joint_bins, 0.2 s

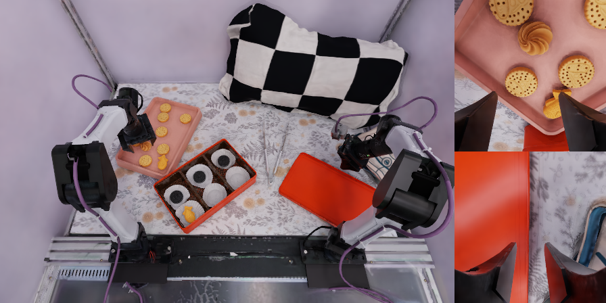R joints -27 95 64 -54 -30 -82, 290 -388 73, 28 42 -86, 84 -54 2, 34. L joints 4 101 77 -49 -8 -21, 354 344 94, 27 17 -95, 44 -90 -4, 66. Camera -123 11 857, 51 2 -86, 1 -100 -2

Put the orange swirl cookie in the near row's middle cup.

128 128 128 128 128 128 96 131 133 132 129 130 132 189
